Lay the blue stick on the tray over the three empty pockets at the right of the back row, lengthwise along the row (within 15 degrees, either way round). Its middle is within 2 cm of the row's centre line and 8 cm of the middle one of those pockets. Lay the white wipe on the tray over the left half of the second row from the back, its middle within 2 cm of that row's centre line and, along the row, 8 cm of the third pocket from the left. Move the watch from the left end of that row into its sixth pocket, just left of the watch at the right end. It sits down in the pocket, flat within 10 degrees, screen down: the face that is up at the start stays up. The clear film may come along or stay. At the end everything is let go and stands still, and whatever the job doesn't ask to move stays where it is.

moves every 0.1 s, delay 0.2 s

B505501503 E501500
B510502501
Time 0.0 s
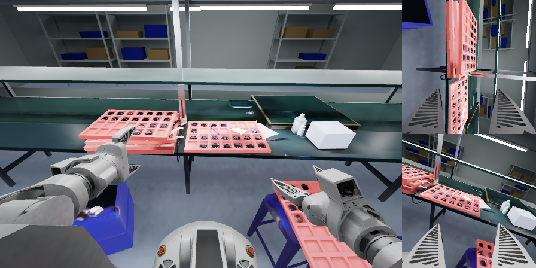C534 R573599339501537593595470511119e546560176 L446584357503536593500407536119e458587199 E500533

B515503500
B519504500
B521505500
B522505500
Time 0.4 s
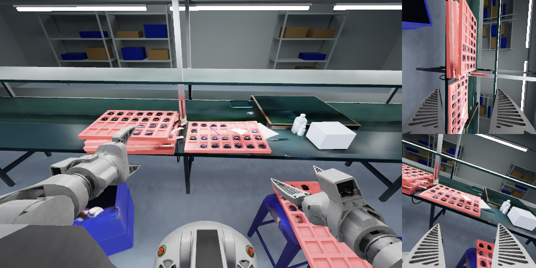C533 R573598342500537593595470511119e548559178 L446583358503536593499407536119e459586201 E500533

B522505500
B522505500
B522505500
B522505500
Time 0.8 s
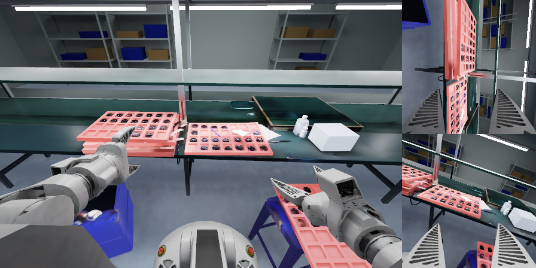C532 R571593344502537593595470510119e543555181 L445578362504536593500407536119e455581204 E500533

B522506500
B522506500
B522506500
B522505500
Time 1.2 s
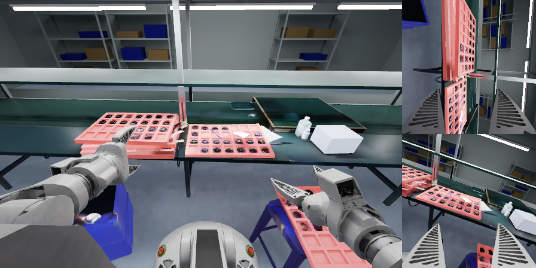C533 R572594343502537593595470510119e545555180 L446579361504536593500407536119e457582203 E500533

B522505500
B522505500
B522505500
B522506500
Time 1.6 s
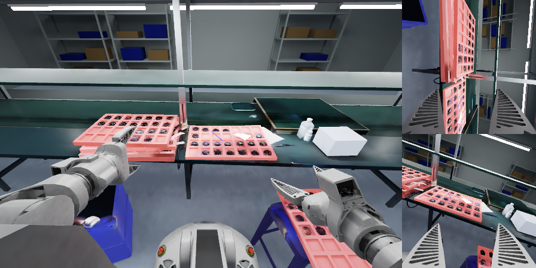C533 R572597348500537593595470512119e547559184 L445582364502536593499407536119e458586206 E500533

B522506500
B522506500
B522505500
B522505500
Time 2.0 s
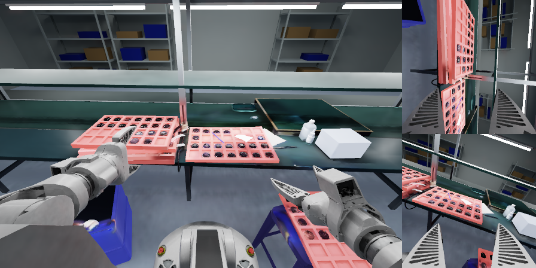C533 R573597339502537593595470510119e546559176 L447582357504536593500407536119e458585199 E500533

B522505500
B522505501
B522506500
B522506500
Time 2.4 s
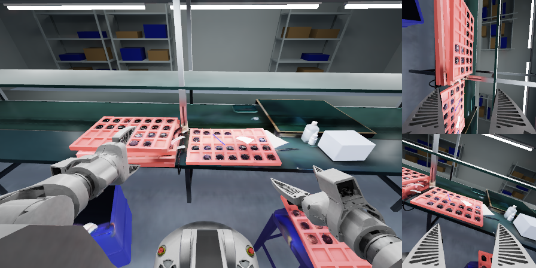C534 R570601340501537593595470511119e544562177 L443586357503536593500407536119e455589200 E500533

B522506500
B522505500
B523505500
B523505500
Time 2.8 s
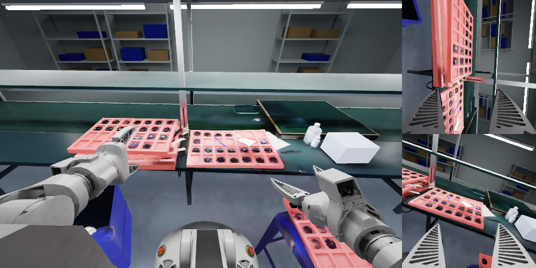C533 R572599340501537593595470511119e546561177 L445585357503536593500407536119e457588199 E500533

B523505500
B522506500
B522506500
B522506500
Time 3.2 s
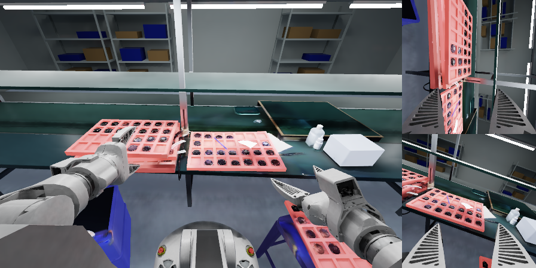C534 R570599341501537593595470511119e544561178 L444585359503536593500407536119e455588201 E500533

B522505500
B522505500
B522505500
B522505500
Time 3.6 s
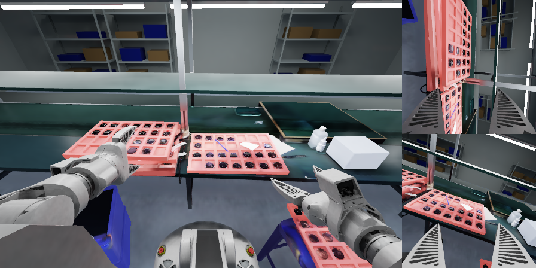C534 R573596339501537593595470511119e547557176 L446581356503536593500407536119e458584198 E500533

B522505500
B522506500
B522506500
B522506500
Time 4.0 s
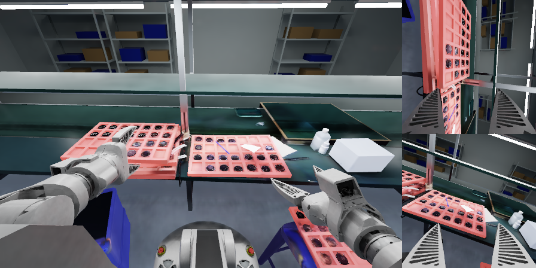C534 R572598339502537593595470510119e544560176 L445583358504536593500407536119e455586200 E500533

B522506500
B522505500
B522505500
B522505500
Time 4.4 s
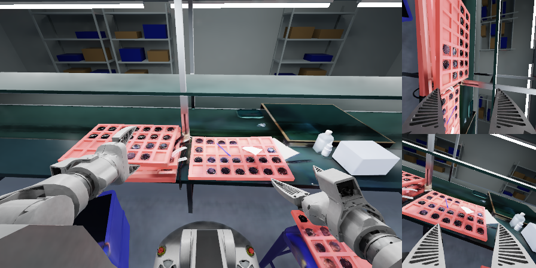C533 R574597343501537593595470511119e548559179 L447582360503536593500407536119e459585202 E500533

B522505501
B522505500
B522506500
B522506500
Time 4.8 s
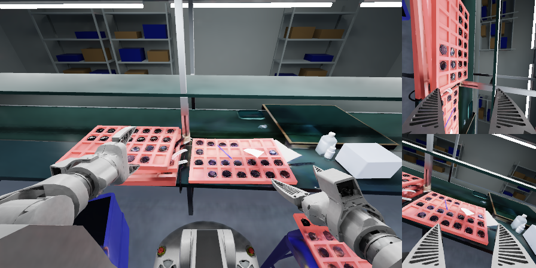C533 R569598343502537593595470510119e543560180 L443584361504536593500407536119e454587203 E500533

B522506500
B522505500
B523505500
B523505500
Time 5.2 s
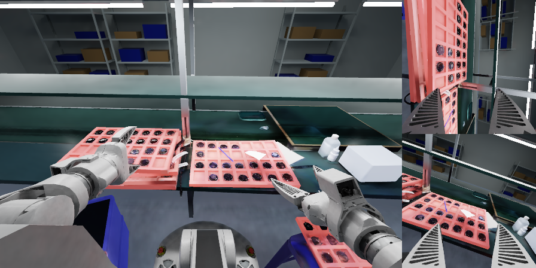C533 R573598338501537593595470511119e547560175 L446584356503536593500407536119e458587198 E500533

B523505500
B522506500
B522506500
B522506500
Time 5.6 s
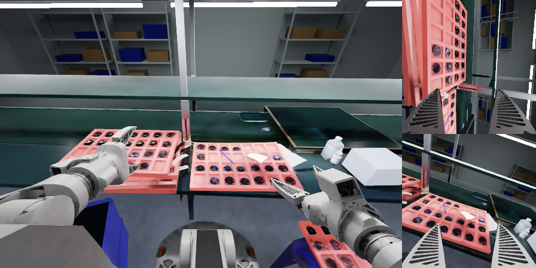C533 R571597341501537593595470511119e545559177 L445582358503536593500407536119e456586200 E500533

B522505500
B522505500
B522505500
B522505500
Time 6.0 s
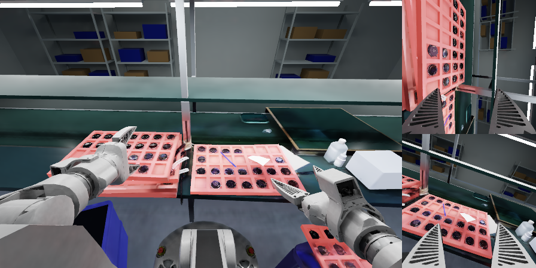C534 R574599343499537593594470513119e552560179 L447584357501536593499407536119e463587200 E500533

B522505500
B522506500
B522506500
B522506500
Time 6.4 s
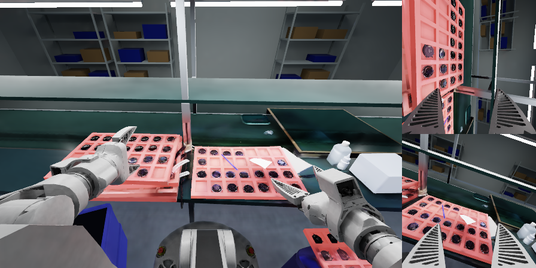C534 R573599340502537593595470510119e546560177 L446584358504536593500407536119e457587200 E500533

B522506500
B522505500
B522505500
B522505500
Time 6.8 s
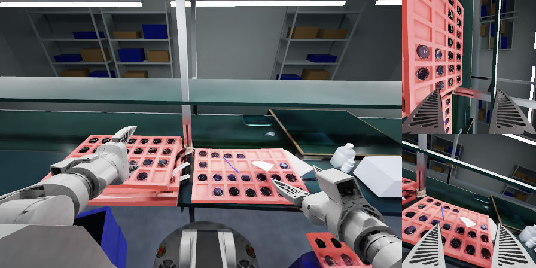C533 R573595340500537593595470512119e548556176 L446580356502536593499407536119e459583198 E500533

B522505500
B522505500
B522506500
B522506500
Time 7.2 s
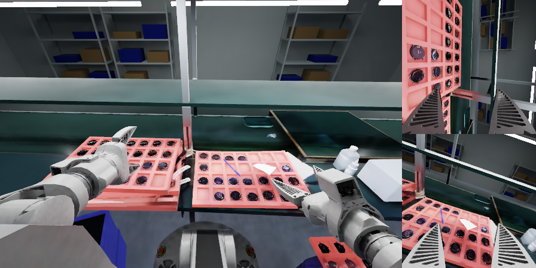C534 R571598341501537593595470511119e544559178 L444583359503536593500407536119e455586201 E500533

B523506500
B523505500
B523505500
B522505500
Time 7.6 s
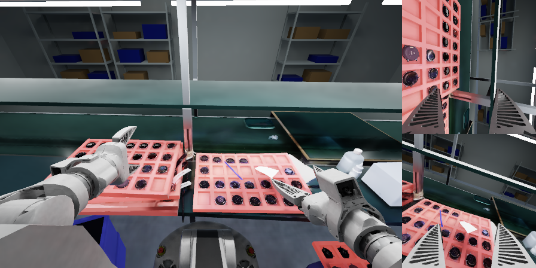C533 R574596341501537593595470511119e548557178 L447581358503536593500407536119e459584200 E500533

B522505500
B522506500
B522506500
B522506500
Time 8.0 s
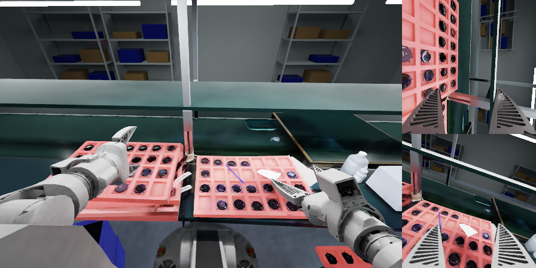C534 R572597341501537593595470511119e546558178 L446582359504536593500407536119e457585201 E500533

B522505500
B522505500
B522505500
B522505500
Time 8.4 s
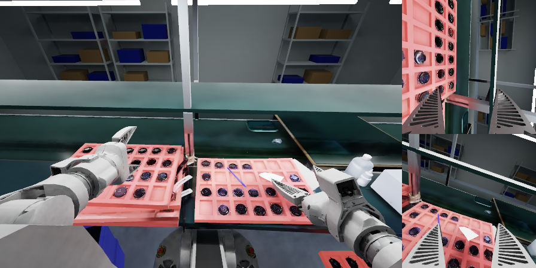C533 R574594341502537593595470510119e546555178 L448579360504536593500407536119e458582202 E500533

B517505500
B512504500
B508503500
B505502500
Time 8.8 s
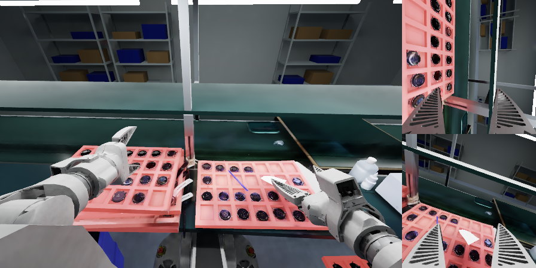C533 R571597342501537593595470511119e546559178 L444582359503536593499407536119e457585201 E500533

hold
hold
hold
hold
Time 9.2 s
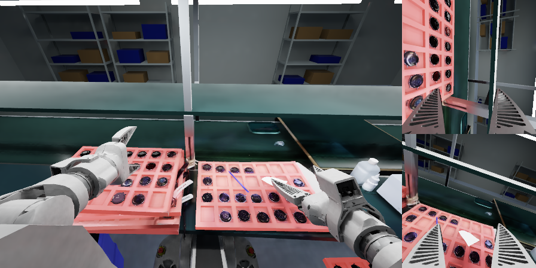C533 R573597339500537593595470512119e548559176 L446582356502536593499407536119e459585198 E500533

R498502501498498495460
R497503503497495491460
R493504507495491484460
R492506510493488478460
R489505512491486475463
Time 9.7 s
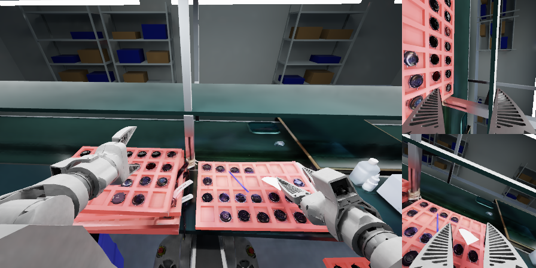C533 R572599340500540591591461517069e554562178 L446582356502536593499407536119e459585198 E500533

R489504514491485473487
R489502516492482473500e579543563
R488502518492480473500e568533572
R489504518492480474500
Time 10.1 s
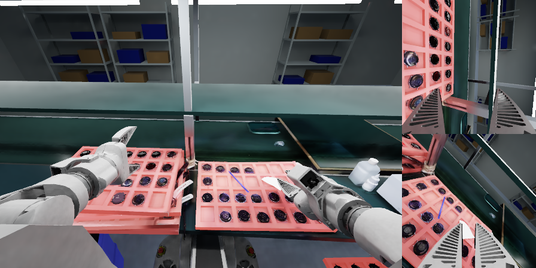C533 R568603343499554584566437541027e579576191 L446582356502536593499407536119e459585198 E500533

R491502520493480474500
R492502518492478474500
R492501519493477475500
R495501518493477475500
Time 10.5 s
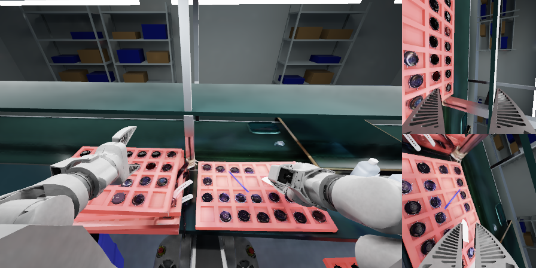C533 R562607348496566575526428565027e603583220 L446582356502536593499407536119e459585198 E500533

R501500520492476473500e556429589
R504493526495475474500e531443568
R500491528496475476500
R496495525495473479500
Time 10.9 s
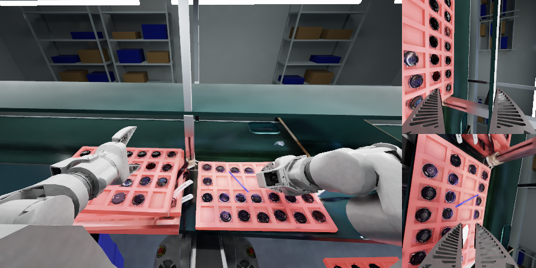C533 R557613350494578562479438576027e627564252 L446582356502536593499407536119e459585198 E500533

R495493526495472481500
R493501521493472483500
R492501522494472483500
R490497527495471485500
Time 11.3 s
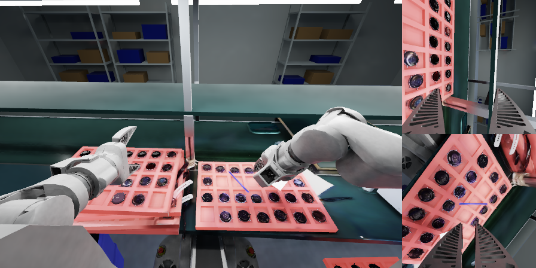C533 R554617355495587550436459565027e630552268 L446582356502536593499407536119e459585198 E500533

R489496529495469487500
R488501526495469489500
R487512516492468489500
R486517513491468490500
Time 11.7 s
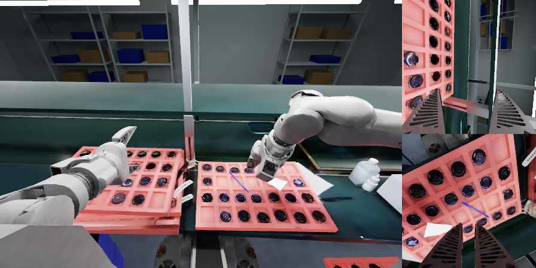C533 R551620362495592538408481535027e626547283 L446582356502536593499407536119e459585198 E500533

R486516516492468491500
R484518514491467493500e470488542
R484518512491467495500e466484542
R488507518495472496500
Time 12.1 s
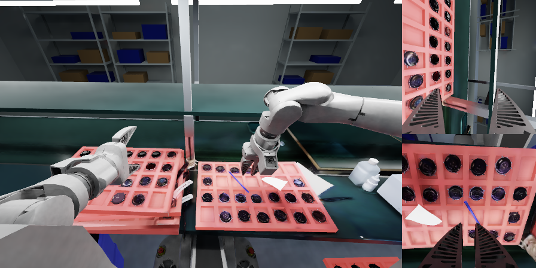C533 R547629366495597523400496492027e616547298 L446582356502536593499407536119e459585198 E500533

R490510513495476496500
R491510506495483497500
R493507502496489498500e482491515
R495502501498495500500e493490508
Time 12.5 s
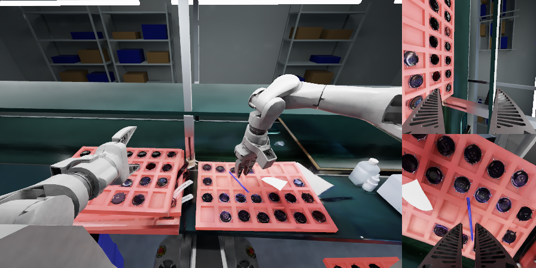C533 R543635370494599512410500457027e604543310 L446582356502536593499407536119e459585198 E500533

R498496504
R499498502
hold
hold
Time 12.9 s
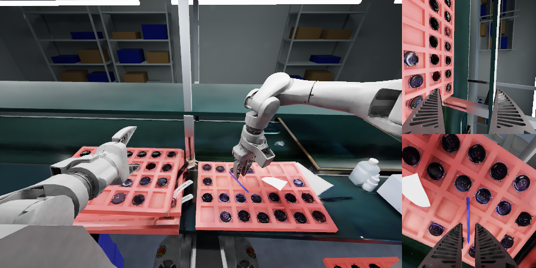C533 R542636370494599509413499451027e600541314 L446582356502536593499407536119e459585198 E500533

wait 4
R500506501
R500512502
R500518499
R500520498
R499518497e500500500
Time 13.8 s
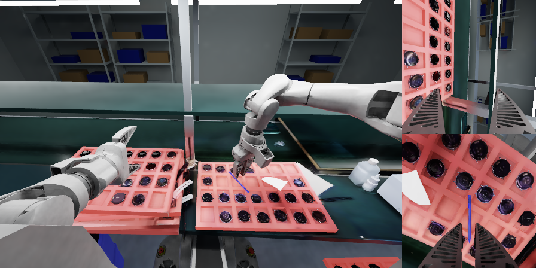C533 R542639372494599510413500451027e600542314 L446582356502536593499407536119e459585198 E500533

R499515497e501496500
R499506503
R499504502
R500504499
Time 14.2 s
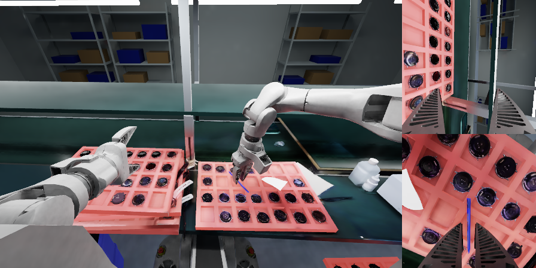C533 R542645371494599509413499451027e599543314 L446582356502536593499407536119e459585198 E500533

R500504498
R501504498500500499495e502494501
R501503498500500499495e502494501
R498498501501500500494
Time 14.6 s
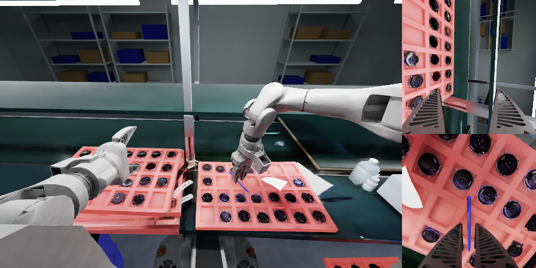C533 R542646372494599509413500451026e599543314 L446582356502536593499407536119e459585198 E500533

R497499499500500501494
R500502497499500500494
R501501498500500500494
R501501499500500500495
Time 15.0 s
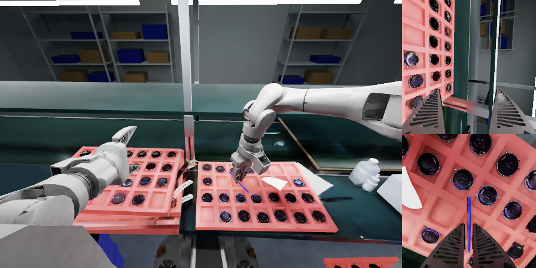C533 R541646372494599510413500451016e599542314 L446582356502536593499407536119e459585198 E500533

R500500500500500500495
hold
hold
hold
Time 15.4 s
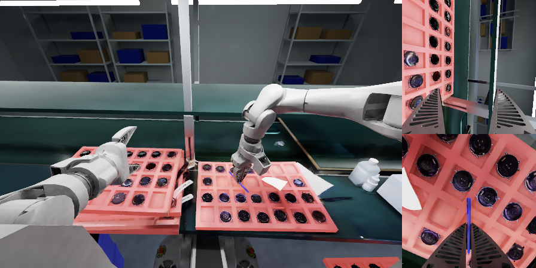C533 R542646371495599509413500451006e599542314 L446582356502536593499407536119e459585198 E500533

hold
R500495500500500500507
R500491500
R501484501
R502479500
R502486501e504486501
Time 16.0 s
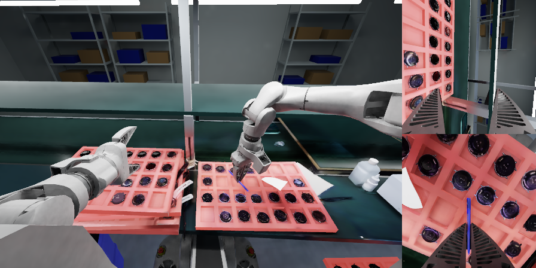C533 R541644371494599509413499451006e600541314 L446582356502536593499407536119e459585198 E500533

R502495501e503491501
R499497503
R499498501
hold
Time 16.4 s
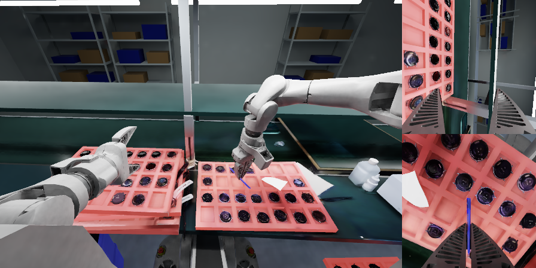C533 R542640371495599509413500451006e600537315 L446582356502536593499407536119e459585198 E500533

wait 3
R507500503501496499500
R514499506503492499500
R527499508504485498500
R537501509504480496500
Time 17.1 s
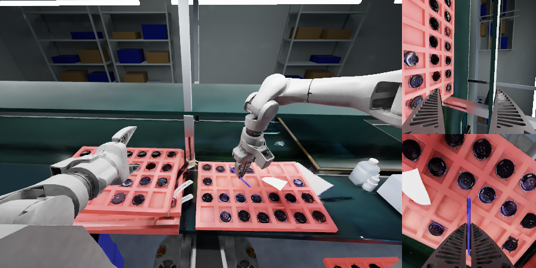C533 R543639373495599511415501447006e601537314 L446582356502536593499407536119e459585198 E500533

R548502509505476495500e526485485
R552501511506473495500e536473477
R556493521509469496500e540469470
R558489525510466496500e541473464
